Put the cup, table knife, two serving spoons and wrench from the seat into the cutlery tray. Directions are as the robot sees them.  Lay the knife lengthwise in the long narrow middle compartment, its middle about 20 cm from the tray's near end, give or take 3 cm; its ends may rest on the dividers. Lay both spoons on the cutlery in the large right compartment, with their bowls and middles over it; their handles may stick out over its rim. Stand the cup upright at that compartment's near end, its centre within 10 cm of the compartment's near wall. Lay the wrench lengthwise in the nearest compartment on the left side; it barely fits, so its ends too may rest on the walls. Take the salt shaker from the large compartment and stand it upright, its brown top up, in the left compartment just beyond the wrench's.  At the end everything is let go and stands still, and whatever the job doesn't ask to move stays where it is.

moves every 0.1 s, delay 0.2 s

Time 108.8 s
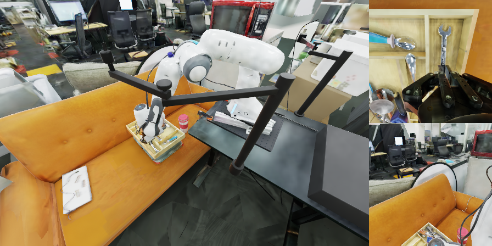C545 R430709406499600500427499432011e503555403

R500500500500500500490
hold
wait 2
R500500500500500500514
R500500500500500500513
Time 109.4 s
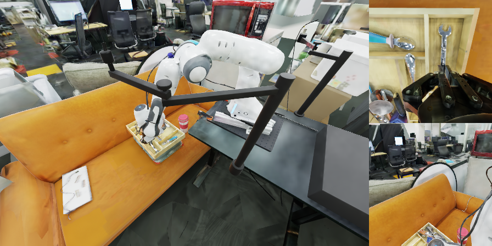C545 R430710406499600500427499432011e503556403

R500500500500500500513
R500500500500500500505
hold
hold
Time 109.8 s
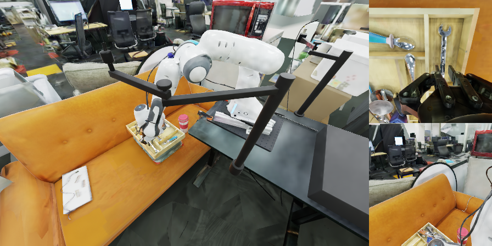C545 R430710406499600500427499432024e503556403

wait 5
R500487500
R501474501
R511468510497506497540
R523463520495512494540
R527469521495512493540
R534475525492516492540
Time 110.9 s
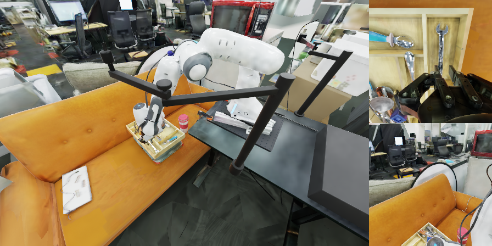C545 R429705408500600499425499434035e502552405

R539482525490518491540
R535487519491516493534
R536488521490517493525
R538488523489518493517
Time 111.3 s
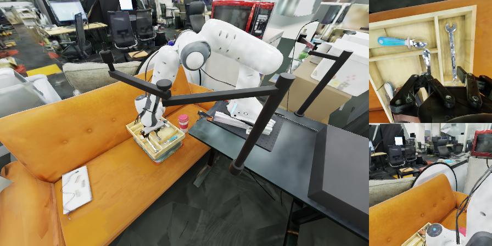C545 R436701415506600493417501445065e502546411

R532488517490515494509
R534487520489515495500
R535486522488517495500
R531487517489514496500
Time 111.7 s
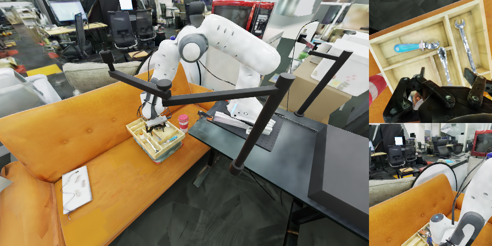C545 R444701423510598483408502460086e502542421

R533487521488515496500
R535486522487516497500
R530487517489514498500
R533487520488515498500
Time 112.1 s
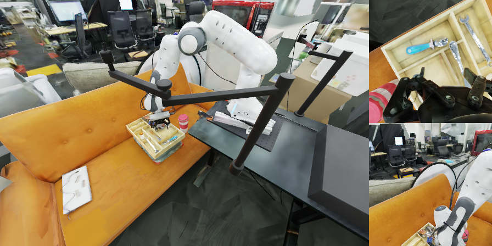C545 R452700430511595471403504475086e503539432

R534487522488517498500
R530487517490514499500
R532487521489515500500
R533487522487517500500
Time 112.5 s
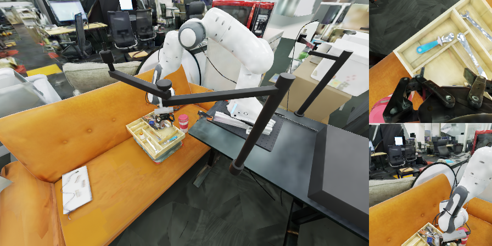C545 R459699438508591460401505491086e505537443

R529487518489514500500
R531487521488515501500
R532487523488517502500
R527488517490515502500
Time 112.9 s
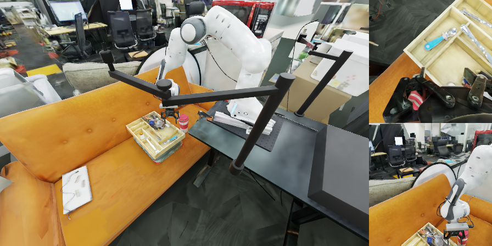C545 R467698446502586449400506506086e510536455

R530488521489516503500
R532488523488517503500
R527489518490515503500
R529490522490516504500
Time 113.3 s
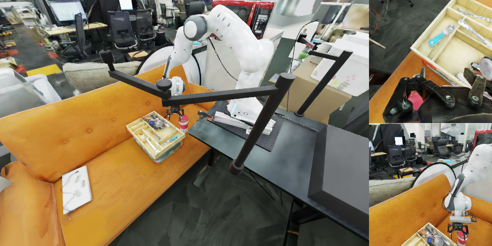C545 R475696453493580440402507521086e516536466

R530491524489518505500
R525493518491515504500
R528495521491516505500
R530497524490518506500
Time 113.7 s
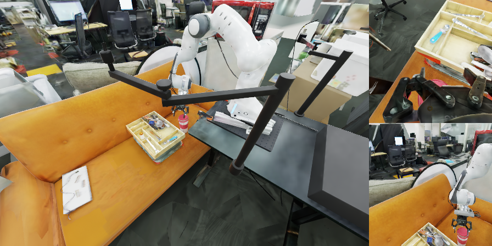C545 R484694462479571433407507537086e526536477

R526499519492515505500
R530501523491517506500
R532501526491518507500
R526502521493515506500
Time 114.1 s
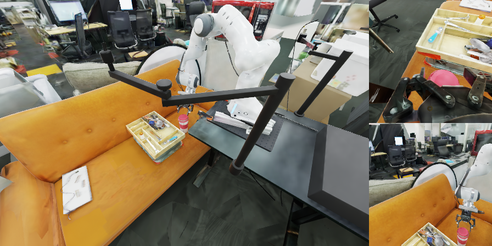C545 R490692468466564431413507549086e534537485

R527504525493517507500
R528505528492518508500
R522506524494516507500
R523516526494517508500
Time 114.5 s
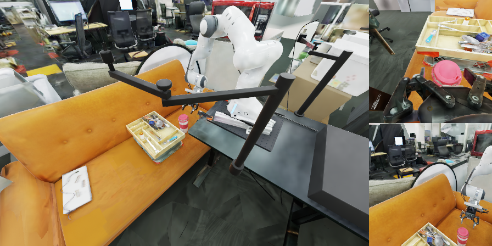C545 R498691476452555432421507561086e545540493

R523525526493518509500
R518526521495515508500
R511537512496512506500
R502546504498508504500
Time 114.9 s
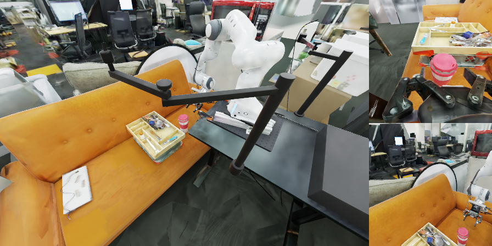C545 R505693483438546437431507572086e555546498

R495554498499506503500
R493547496500504502500
R491548494501503501500
R491545495501503501500
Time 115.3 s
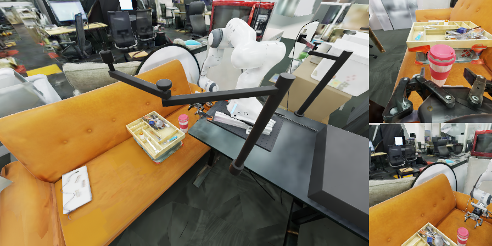C545 R507704485430540441437507578086e560560500

R491543496
R492541496
R494536496
R495532496
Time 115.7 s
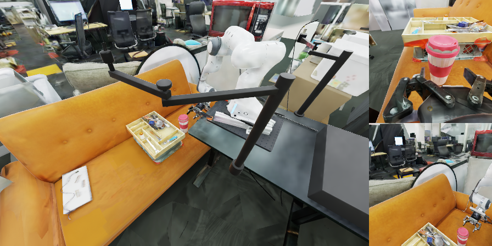C545 R505714483429539441438506579086e560571499

R496527497
R497524497
R498522497
R498521497
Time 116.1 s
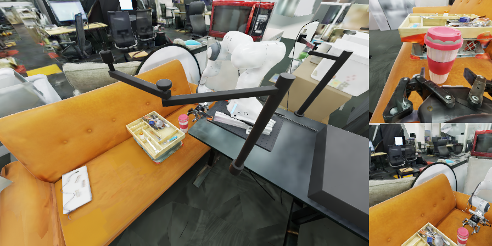C545 R503720482428538441439505579086e560577498

R498520497
R498520497
R499517497
R500515497
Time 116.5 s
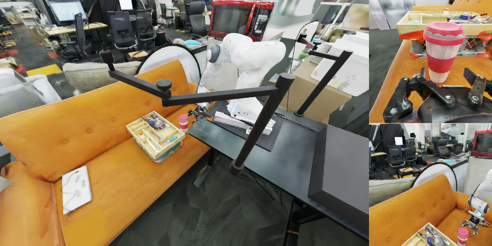C545 R502722481428538442438505579086e560580497

R501512498501501497500
R501510498501501497500
R501510498501501497500
R501509498501501497500
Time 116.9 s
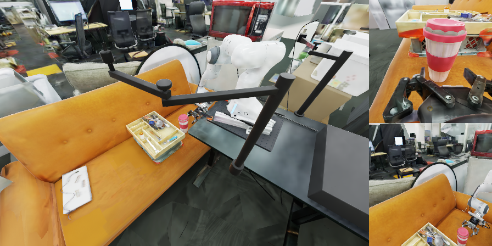C545 R502724481428538442438505579086e560582496

R502509498
R504509499
R504506500
R503503501
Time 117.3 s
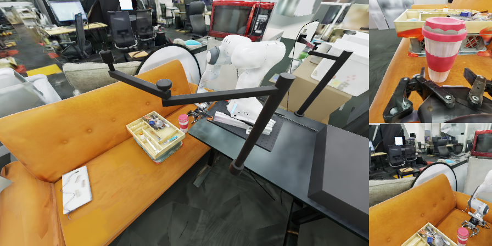C545 R501725481428539442439505579086e559582496

R502501501
hold
hold
hold
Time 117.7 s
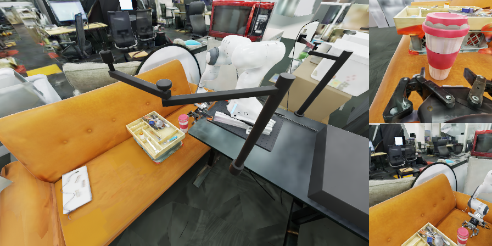C545 R502726481429541443439506579086e558583495

hold
R492502494
R485506488
R478509482
R474512479
R479511483
R482510487
